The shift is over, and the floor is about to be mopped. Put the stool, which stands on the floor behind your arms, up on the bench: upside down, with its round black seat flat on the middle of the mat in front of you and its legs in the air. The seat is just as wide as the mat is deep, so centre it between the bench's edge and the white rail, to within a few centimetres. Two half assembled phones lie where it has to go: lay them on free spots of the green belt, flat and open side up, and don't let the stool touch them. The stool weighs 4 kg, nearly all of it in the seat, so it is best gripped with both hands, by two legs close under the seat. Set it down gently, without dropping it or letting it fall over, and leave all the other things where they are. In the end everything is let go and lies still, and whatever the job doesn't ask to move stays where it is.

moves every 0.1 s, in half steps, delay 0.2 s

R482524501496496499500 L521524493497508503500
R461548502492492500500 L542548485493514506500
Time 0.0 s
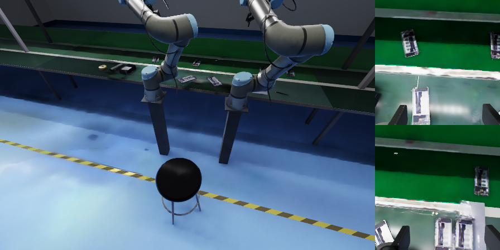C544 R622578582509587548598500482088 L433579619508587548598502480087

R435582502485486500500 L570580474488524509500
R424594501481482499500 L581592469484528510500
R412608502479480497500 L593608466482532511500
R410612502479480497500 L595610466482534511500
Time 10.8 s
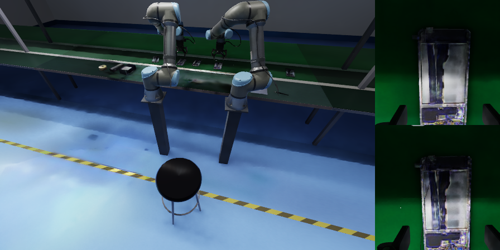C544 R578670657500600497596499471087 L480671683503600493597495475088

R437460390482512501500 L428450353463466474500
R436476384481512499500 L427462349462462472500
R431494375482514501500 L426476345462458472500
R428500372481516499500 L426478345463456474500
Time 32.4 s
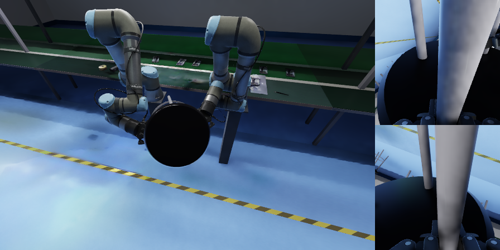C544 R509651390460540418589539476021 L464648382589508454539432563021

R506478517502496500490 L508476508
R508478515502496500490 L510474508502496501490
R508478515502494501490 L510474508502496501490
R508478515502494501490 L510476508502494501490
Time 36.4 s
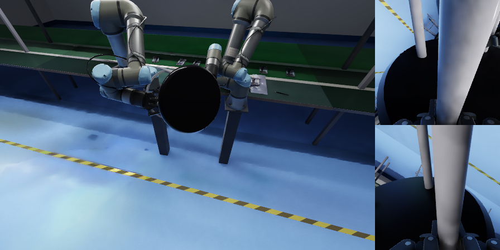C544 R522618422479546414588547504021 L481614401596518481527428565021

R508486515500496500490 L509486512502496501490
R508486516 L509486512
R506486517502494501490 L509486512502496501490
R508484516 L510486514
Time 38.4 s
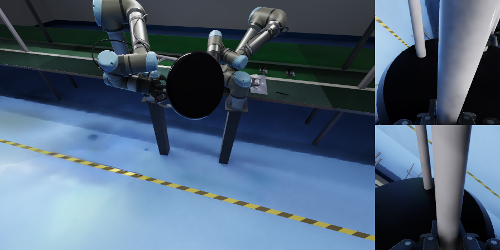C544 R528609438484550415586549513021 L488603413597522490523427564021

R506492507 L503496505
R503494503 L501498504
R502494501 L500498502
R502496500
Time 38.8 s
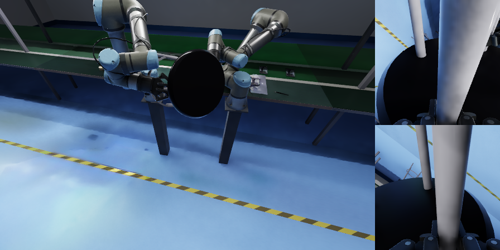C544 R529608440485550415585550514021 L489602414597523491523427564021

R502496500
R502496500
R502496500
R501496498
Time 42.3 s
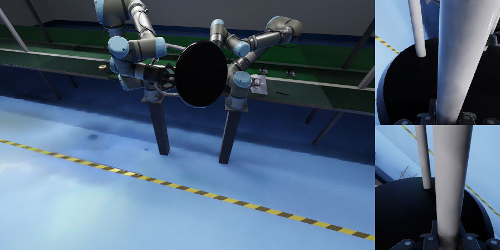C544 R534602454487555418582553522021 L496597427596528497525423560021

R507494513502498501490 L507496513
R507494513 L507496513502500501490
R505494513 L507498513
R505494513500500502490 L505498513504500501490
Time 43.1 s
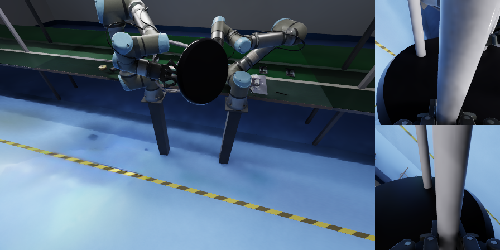C544 R536601459486557419581554524021 L498596431595530499525422558021

R507496513 L507496513
R507494513502498501490 L507496513502500501490
R505494513 L506498515
R505494513502500501490 L506498515
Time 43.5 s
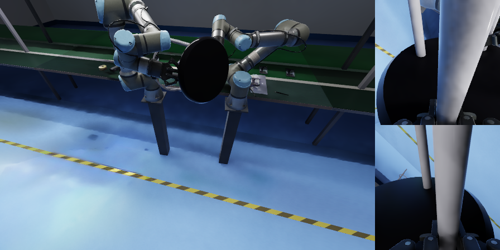C544 R537600462486558420580554525021 L499595434595531499526422557021

R505494513 L506498515502500501490
R507496513502498501490 L508498515503498503490
R506494515500498502490 L506498515
R507494513500498502490 L506498515503498503490
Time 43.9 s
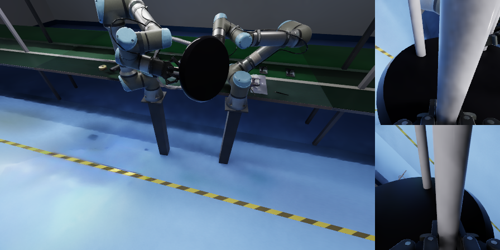C544 R538600465485559421579555526021 L500594436595532500527421556021

R505494513500500502490 L505496513
R507496513502500501490 L505498513505500503490
R505496513 L505498513
R507498513502500501490 L506500515
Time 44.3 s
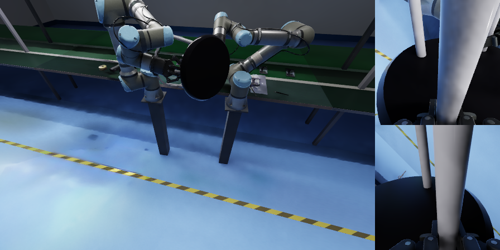C544 R539599467485560421578556527021 L501594438594534501528421555021

R505498513 L506498515502500501490
R507496513503500503490 L508498515
R506496515 L508498515505500503490
R507496513503498503490 L508498515
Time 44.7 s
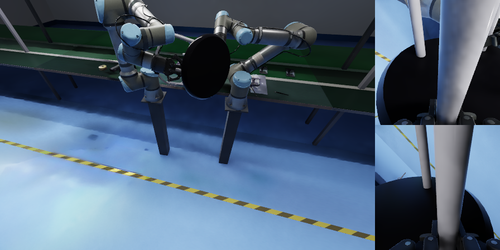C544 R540599470484561422578556528021 L502593441594535502529420553021

R506496515 L506500515503500503490
R507496513 L505498513503500503490
R506498515502500501490 L506500515
R505498513 L505500513503500503490
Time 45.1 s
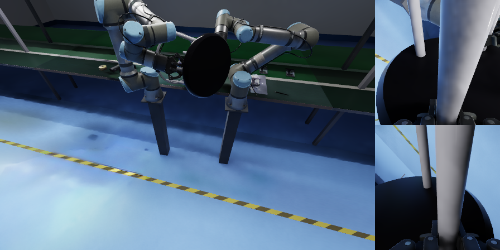C544 R541599473483562424576557530021 L503593444593536502530420552021

R505498513502500501490 L506498515
R507498513502500501490 L506498515503500503490
R507496513 L508498515
R506498515503500503490 L508500515505500503490
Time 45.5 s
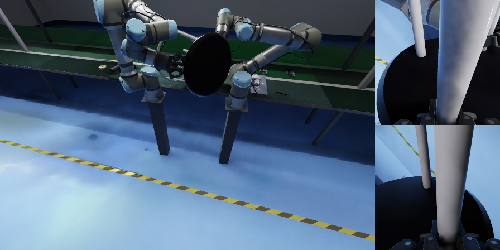C544 R542599475482563425576558531021 L504593446593538503531420551021

R506498515 L508500515
R505498513 L506500515505500503490
R507498513502500501490 L506498517503500503490
R507498513 L506500517
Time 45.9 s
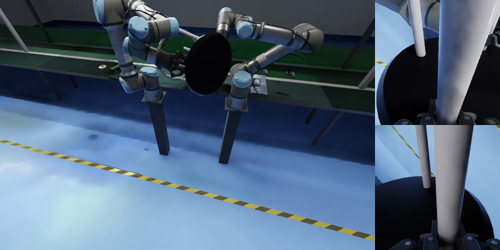C544 R543599478481564426574559532021 L506593449592539503533419549021

R508498515503500503490 L508498516503500503490
R506498515 L508500516
R506498515503500503490 L508500515503500505490
R505498513 L508500515
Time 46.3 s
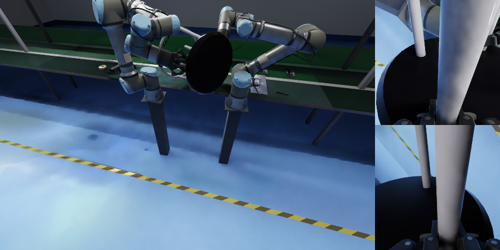C544 R544599481480565427573560533021 L507593452591541504535419547021

R506498515503502503490 L506500517505500503490
R505498513 L506498517504500501490
R506498515503500503490 L509500518505500503490
R508498515 L508500516
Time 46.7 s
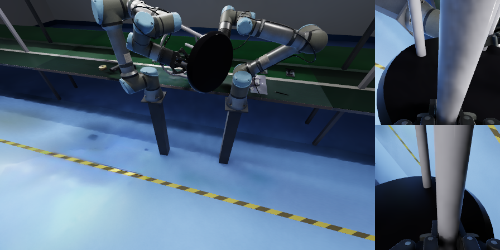C544 R545599484478566428572560533021 L508592454590543504536419546021

R508500515503500503490 L509500518503500505490
R506500515 L507500519
R505500513503500503490 L506500517503500505490
R505498513 L506500515
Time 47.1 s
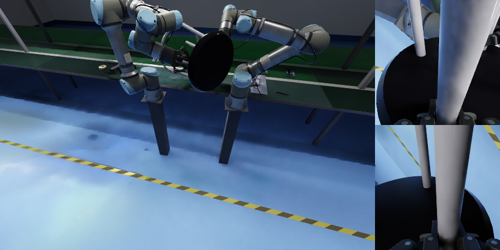C544 R547599487476567430571561535021 L509592457589545505539419544021

R504500509 L505500513503500503490
R504498509500502502490 L505498511
R503500505 L504500507
R503498503 L503500505
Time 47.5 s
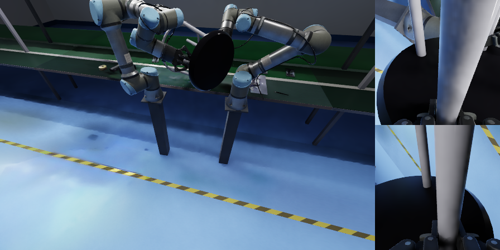C544 R547599489476568431570562535021 L510592459588546505540419543021

hold
hold
hold
hold
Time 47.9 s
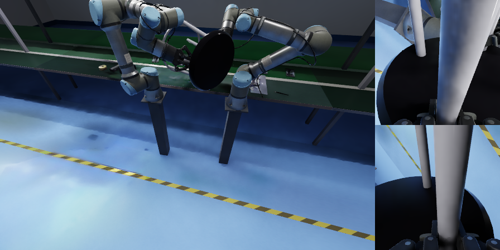C544 R548599490474568431570562535021 L511592460588547505540419543021

L502500501
L503500503502500501490
R501498504 L503500505
R501498506500500502490 L504500509
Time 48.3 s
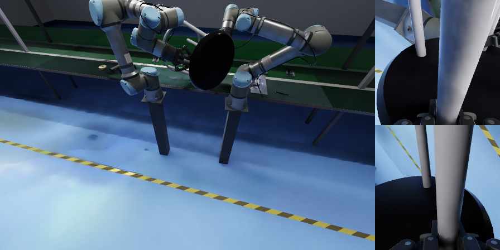C544 R548599490475568431570562535021 L511592460588547505540419543021

R502500510503500503490 L507498513502498501490
R503500512 L508500515
R504500516503500503490 L507498519505498503490
R504500516501500504490 L509498518
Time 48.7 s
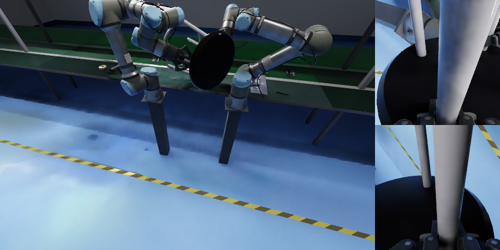C544 R549600491474569432570562536021 L511593462587548506542419541021

R504502517503500505490 L509500520503500503490
R506500517 L509498520503500503490
R504500517503502505490 L509500520
R504500516 L507500521505500503490
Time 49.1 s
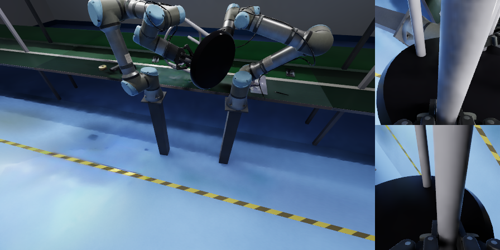C544 R550600494473569433568563537021 L512593464587549507543419540021

R504502517503502505490 L509500520503500503490
R506502517 L510500522505500505490
R506502517503500505490 L510502522
R504502517503500505490 L509500520505500503490
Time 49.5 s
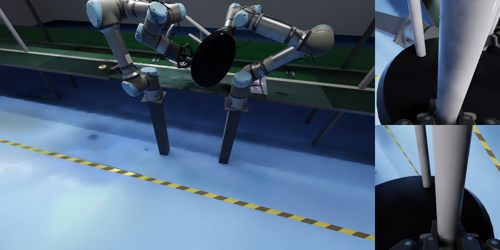C544 R551600498470570435567564538021 L514593468585552507546419538021

R504502517503502505490 L510500522503500503490
R504502517503502505490 L510500522503500505490
R504502517 L510500522503500503490
R504502517503500505490 L510500522505500503490
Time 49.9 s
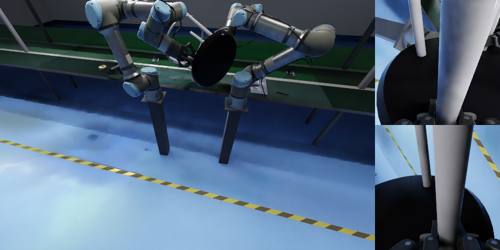C544 R552601501468571437566565539021 L515594472584554508548420535021

R505502519503502505490 L510500524
R505502519503502505490 L510502524505500503490
R505504519503502505490 L508502525505498503490
R503504520503500505490 L508504525505500505490
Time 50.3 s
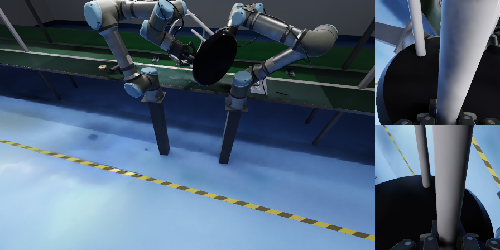C544 R553602504466571438564565540021 L516594475583555508550420533021

R505504519503500505490 L510502524503500505490
R505504521503500505490 L511502526503500505490
R505504521503502505490 L510504524505500503490
R504504524503502505490 L511502526505500503490
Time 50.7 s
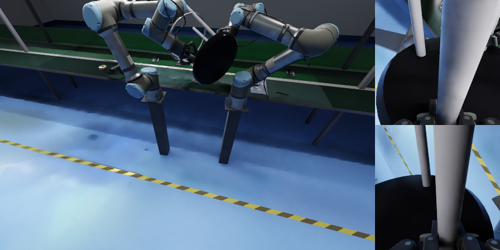C544 R555603508464572440562566542021 L517595479581558509553421531021

R504506524503502505490 L511504526505500503490
R504506524504502507490 L511504526505500505490
R504506524504502507490 L509504529505500505490
R504508524505502505490 L509506529505500505490
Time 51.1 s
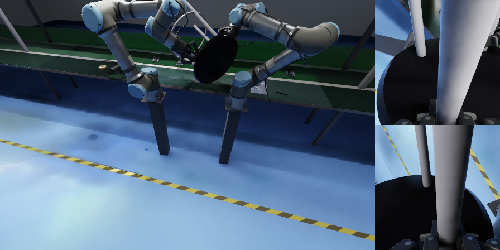C544 R556604512461572443561567543021 L519596483579560511555422528021

R504508526505502505490 L509506529505500505490
R504508526505502505490 L509506529505500503490
R502508526504500507490 L510506531505500505490
R502510526504500507490 L509508529505500505490
